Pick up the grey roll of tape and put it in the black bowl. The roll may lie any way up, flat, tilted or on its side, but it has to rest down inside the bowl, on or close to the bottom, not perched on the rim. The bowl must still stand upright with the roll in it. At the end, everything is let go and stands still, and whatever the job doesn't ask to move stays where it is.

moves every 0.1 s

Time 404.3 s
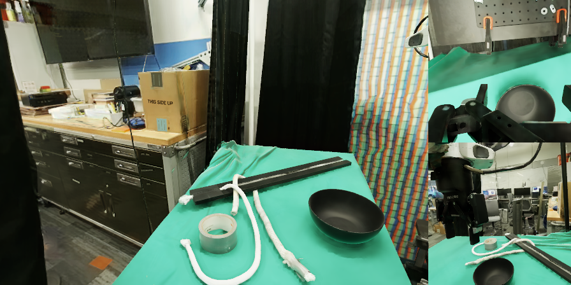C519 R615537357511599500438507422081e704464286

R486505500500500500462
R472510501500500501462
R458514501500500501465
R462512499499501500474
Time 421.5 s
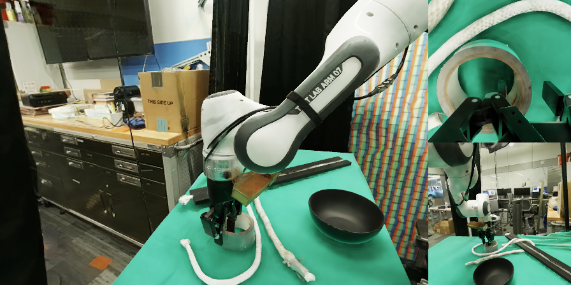C519 R501600364502600500437501422043e604477341

R501502499501502502460
R501501499501502502460
R502501499500502502460
R503500499500501501470
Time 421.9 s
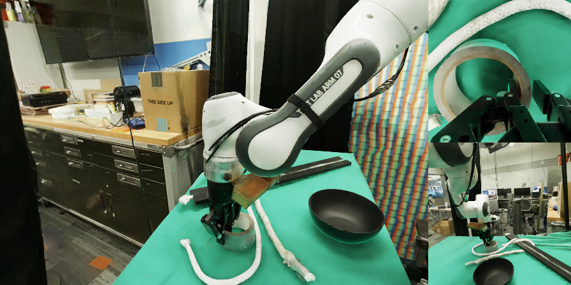C519 R501601363500600500437500423017e604477341

R503499500500501500479
R503497500500500500487
R503498499500500500487
R502499499500500500487
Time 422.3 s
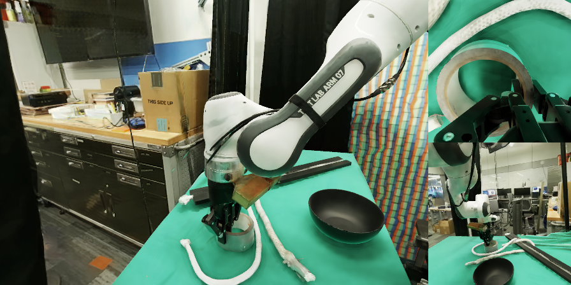C519 R501601363500600500436500423013e604477341

R502499499
hold
hold
hold
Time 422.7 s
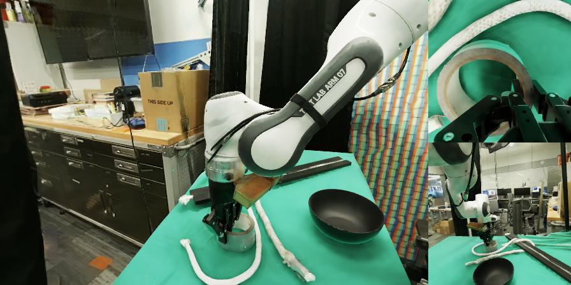C519 R501600363500600501436500423013e604476341

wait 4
R501488500
R501475500
R505456500
R510439500
R523433499
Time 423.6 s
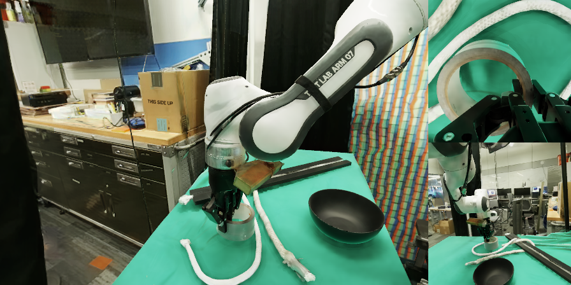C519 R502590364499600502436501423012e608472339

R535433498
R546448496497500499490
R552462495496499499490
R551474494496498499490
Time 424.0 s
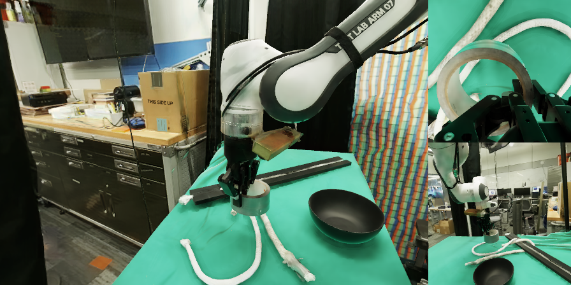C519 R513576366500600503435502424012e619461336

R551484494496498500490
R550488494497498501490
R546491494497497502490
R546492495498497502490
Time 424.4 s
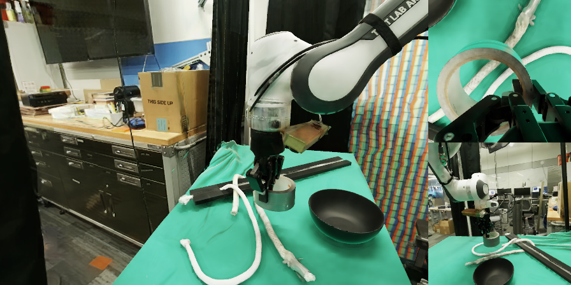C519 R528574366502600502435503424012e630455332

R546493496498497503490
R543493496498498503490
R544493497498498503490
R544493498498498503490
